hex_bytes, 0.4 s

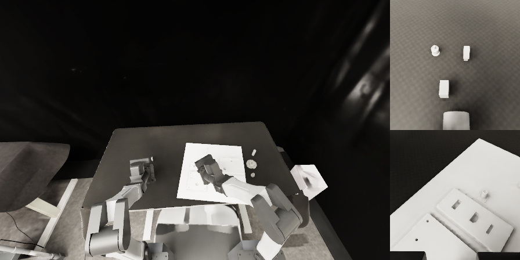R 32 828 427, -42 64 64, 84 -1 55, 10. L -291 838 435, -12 64 76, 99 0 15, 55. Camera 865, -1 72 70, 100 2 0

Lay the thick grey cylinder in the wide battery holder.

7EE8007F47FA8DF7FDFFF8027FC80480080080040D
